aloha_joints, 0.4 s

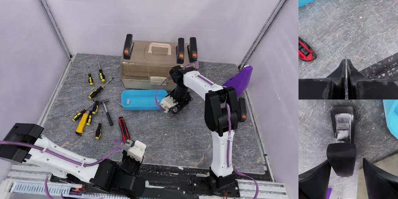R joints 22 124 97 -63 1 -113, 407 -168 52, 1 0 -100, 69 72 0, 53. L joints -100 77 37 -18 -65 -55, 91 23 118, 84 -38 -38, -42 -91 -2, 0. Camera -127 -19 854, 55 3 -83, 7 -100 1
[-1.754, 1.338, 0.640, -0.320, -1.127, -0.951, 0.00, 0.391, 2.159, 1.701, -1.108, 0.021, -1.972, 0.60]

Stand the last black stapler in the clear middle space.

[-1.754, 1.338, 0.640, -0.320, -1.127, -0.951, 0.00, 0.383, 2.170, 1.688, -1.099, 0.019, -1.986, 0.60]
